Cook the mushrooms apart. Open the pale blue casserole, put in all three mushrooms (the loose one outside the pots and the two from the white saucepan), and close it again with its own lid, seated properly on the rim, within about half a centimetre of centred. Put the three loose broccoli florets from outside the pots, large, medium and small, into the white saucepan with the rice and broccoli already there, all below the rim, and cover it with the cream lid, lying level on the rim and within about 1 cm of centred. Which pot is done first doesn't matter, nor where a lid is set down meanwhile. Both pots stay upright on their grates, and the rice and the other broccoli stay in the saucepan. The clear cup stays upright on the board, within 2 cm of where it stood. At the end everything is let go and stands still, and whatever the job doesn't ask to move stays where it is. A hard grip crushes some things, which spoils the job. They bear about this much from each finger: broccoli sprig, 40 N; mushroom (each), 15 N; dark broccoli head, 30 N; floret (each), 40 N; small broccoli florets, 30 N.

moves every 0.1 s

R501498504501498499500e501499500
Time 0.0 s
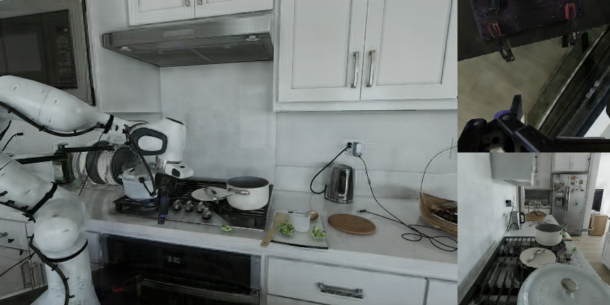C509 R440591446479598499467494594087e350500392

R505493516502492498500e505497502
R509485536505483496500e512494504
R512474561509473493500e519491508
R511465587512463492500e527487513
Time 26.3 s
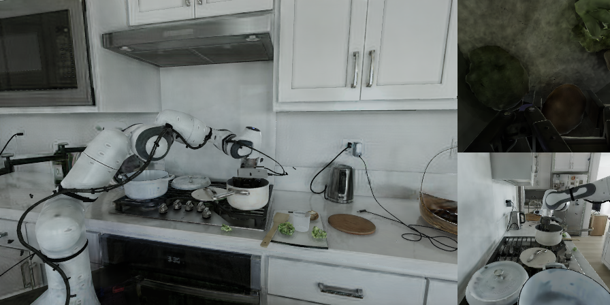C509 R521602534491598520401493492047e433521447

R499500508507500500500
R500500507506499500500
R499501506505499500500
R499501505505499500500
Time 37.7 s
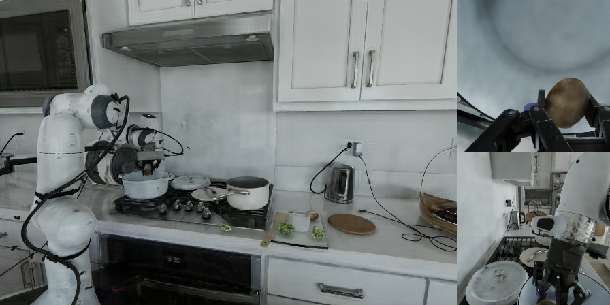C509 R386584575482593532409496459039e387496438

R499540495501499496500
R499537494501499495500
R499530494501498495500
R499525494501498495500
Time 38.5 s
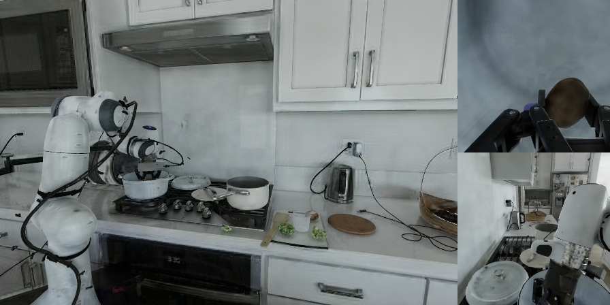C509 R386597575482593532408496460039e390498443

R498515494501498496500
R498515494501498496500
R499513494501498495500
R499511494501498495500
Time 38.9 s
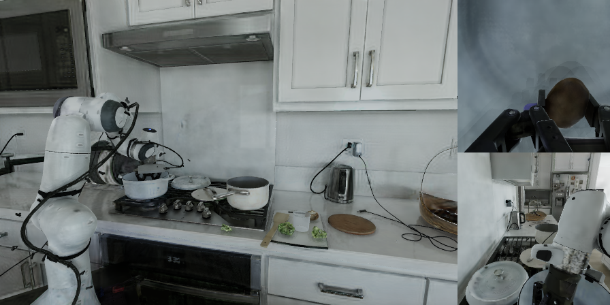C509 R386600575482593532409496460039e391498444

R499508494501498496500
R499506493501498496500
R499505493501498496500
R499505493501498496500
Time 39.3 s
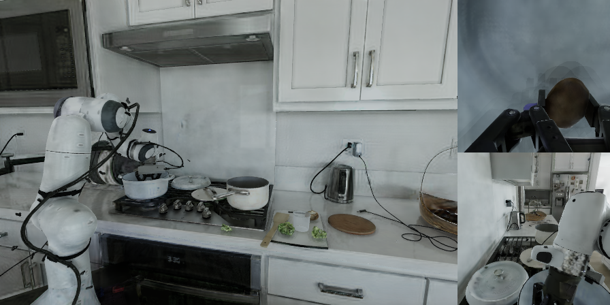C509 R386601575483593532409497459039e391499444

R499504493500498497500
R499502494
R500499496
R501498496
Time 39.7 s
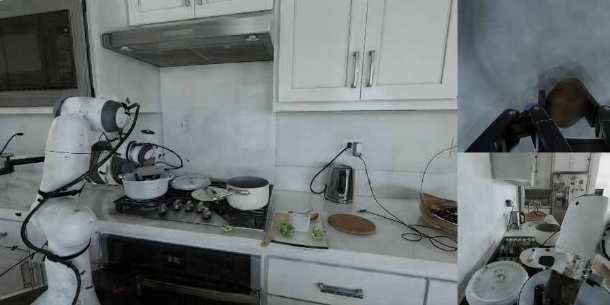C509 R385603574484593532409499458039e390499444

R501498497
R501498497
R501498499
hold
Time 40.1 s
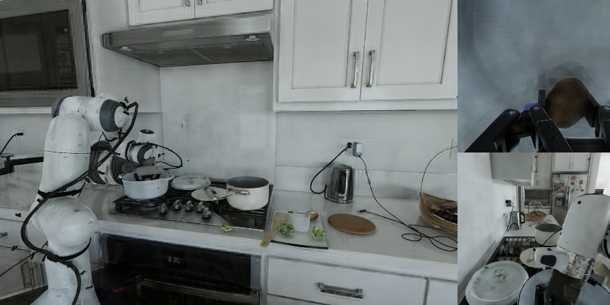C509 R385602574485593532409500458039e390498443

hold
hold
R501500500500501500515
R501500500500501500515
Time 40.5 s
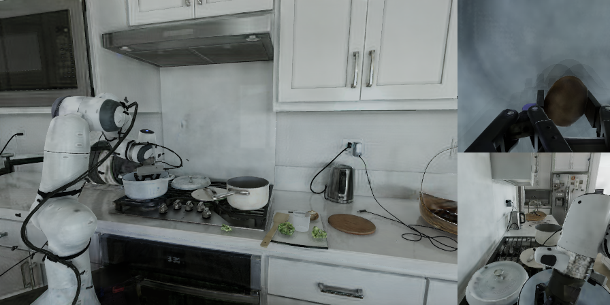C509 R385602574485593533409500458042e390498443

R501500500500501500512
hold
hold
hold
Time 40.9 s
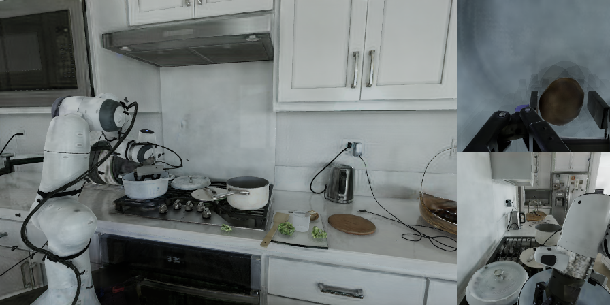C509 R385602574485593533409500458055e390498443

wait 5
R500482500
R500463500
R499446499
R497435499
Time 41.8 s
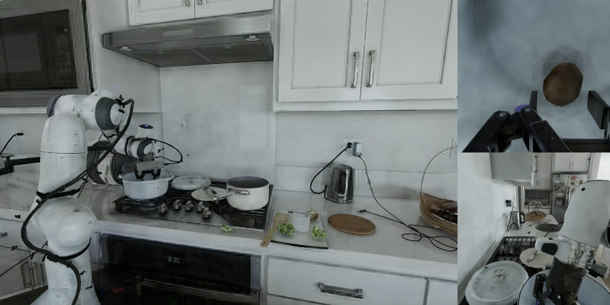C509 R387593574487593534409502459055e388497440

R496431499
R495432499498499503500
R494453500498499504500
R494474501499499504500
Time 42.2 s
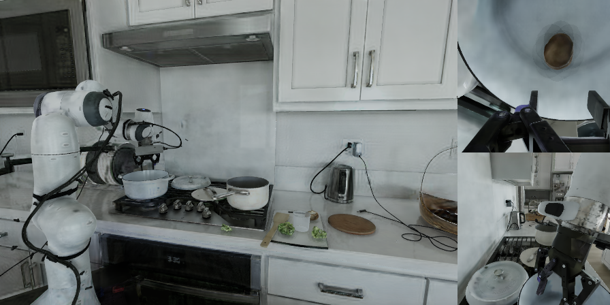C509 R387576573489593534409504459055e384494434

R494491502499499505500
R493500502498499505500
R493501503498499505500
R493500503498499505500
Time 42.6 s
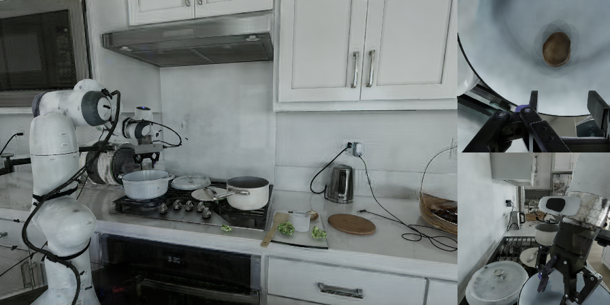C509 R386574572488594533409503459055e384494433

R495499504499499504500
R496499505499498503500
R498499505
R499500504
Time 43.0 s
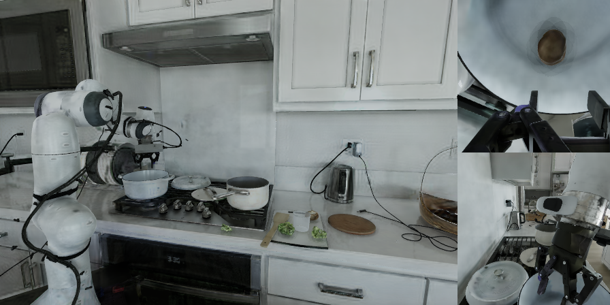C509 R385574573485594532409500459055e384494434

R500500503
hold
hold
hold
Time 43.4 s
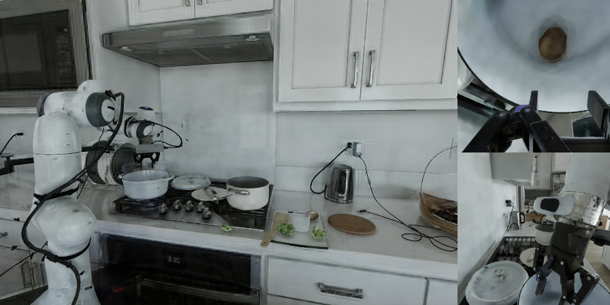C509 R385574574484593532409499458055e385495435

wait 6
R505499499500502500500e500500498
R519497500499507502500e504501501
R541495502496515505500e510502506
R566492502493524508500e518505511
R590491502491533511500e527509517
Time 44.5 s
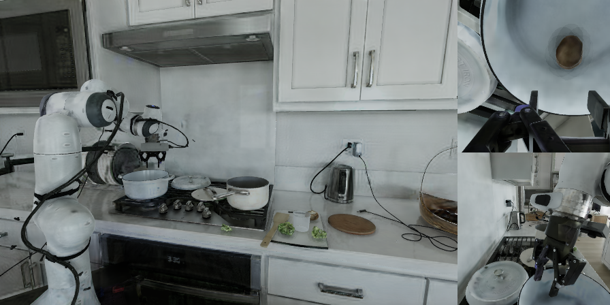C509 R398572573485594531404494472055e388495436

R612492499489540513500e536513522
R629496493487546515500e544517526
R640499482485550516500e549521527
R600502489489537511500e538518523
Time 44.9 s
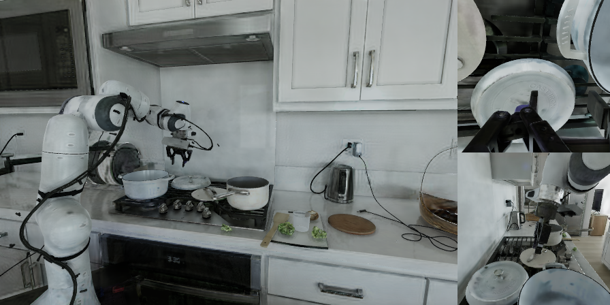C509 R436569567484595526404479517055e398498439

R602504480488539510500e540520521
R606505467486544510500e542523520
R623505448483551511500e546526517
R595505459486538507500e537522515
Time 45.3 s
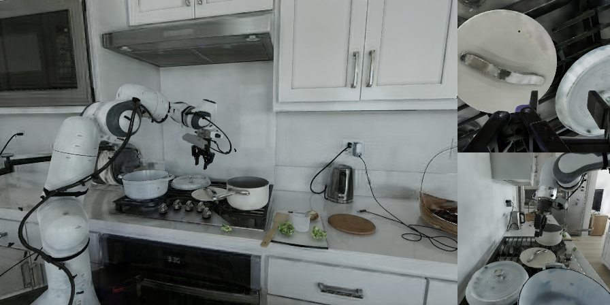C509 R468569554482596521423473558055e409503442

R595507452485539507500e539525514
R589509446484541506500e539527513
R592509436482545506500e540528511
R588509431482543505500e539529508
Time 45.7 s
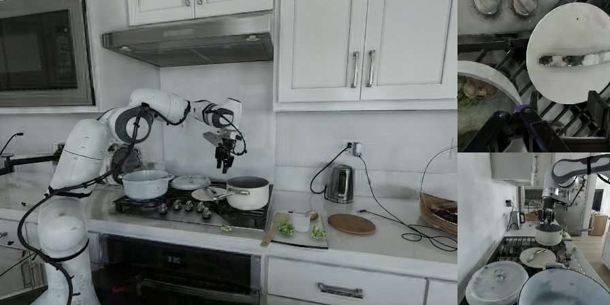C509 R495570534481597515455478586055e419508443

R575508436484538504500e536528507
R557508450486531502500e529525507
R537507470489522501500e520520508
R521506488491513499500e513515510
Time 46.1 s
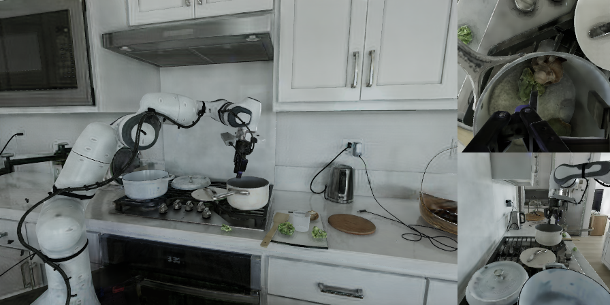C509 R511571517479597511482485597055e426513442

R511505499493508498500
R507505503494505497500
R505505503495504497500
R505505503495503498500
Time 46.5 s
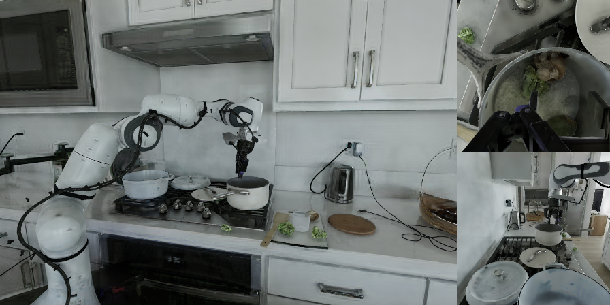C509 R512571517479597510485487598055e428514442

R505505502495503498500
R504505502496502498500
R504504502497501498500
R503502500
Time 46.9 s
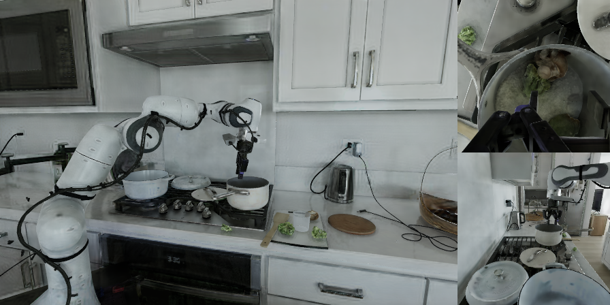C509 R513572518481598506487491599055e428515444

R502500499
R501499498
R500499498
hold
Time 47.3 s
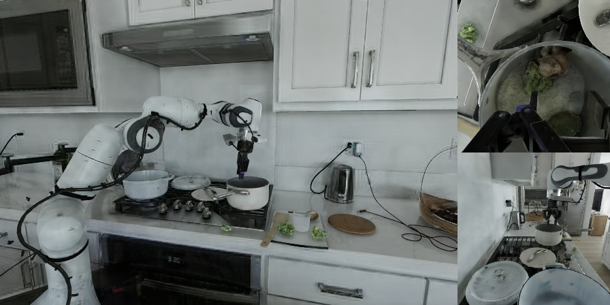C509 R514572518482598506487492599055e428516445

R498500499
R498500500
R498500500
R498500500
R498500500
hold
R494514500502500504500
R491529500503500508500
R488539501505500511500
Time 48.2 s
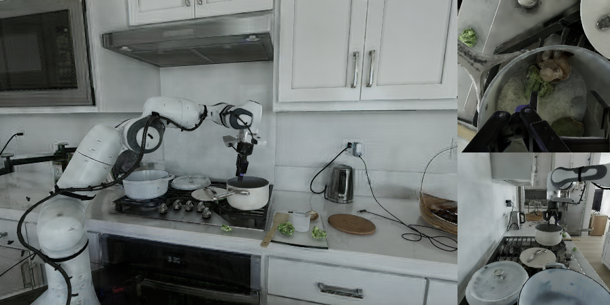C509 R512575517478597505487492599055e429516445

R489544503505500509500
R491542504505501506500
R493537506505501504500
R492529507505501502500
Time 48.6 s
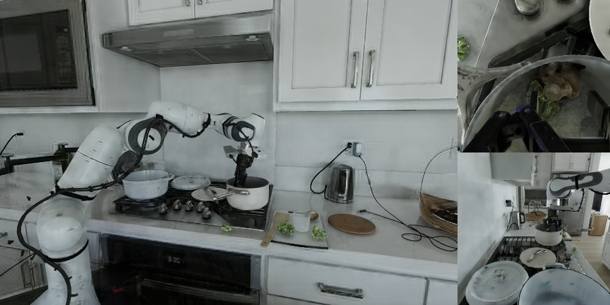C509 R509588517472596506488491599055e430517445

R493523508505500501500
R493518507505500501500
R494514507505500500500
R495509506505501500500
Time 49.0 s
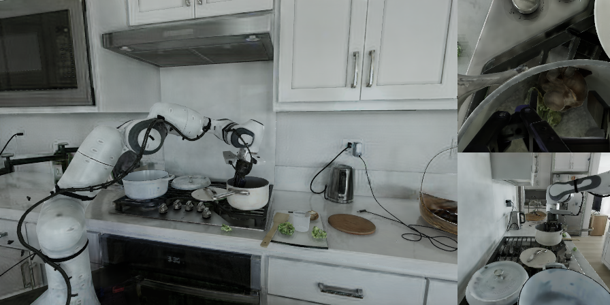C509 R508594518471595506488490599055e429517445

R495507506505501500500
R495506505505501500500
R495507505504501500500
R494507505504501500500
